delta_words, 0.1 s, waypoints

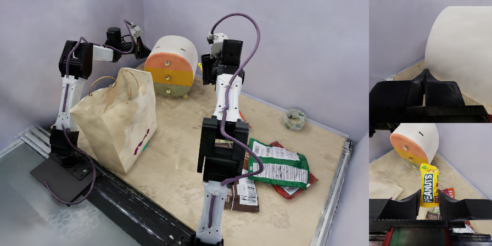R 96 540 739, -23 44 87, 97 1 25, 45. L -167 664 1107, 93 10 36, 36 5 -93, 0. Camera 819, 0 73 68, 100 0 0

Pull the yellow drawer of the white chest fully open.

R right 0 tipaway 0 close 10 L right 21 down 23 near 11 tipnear 5 cw 4
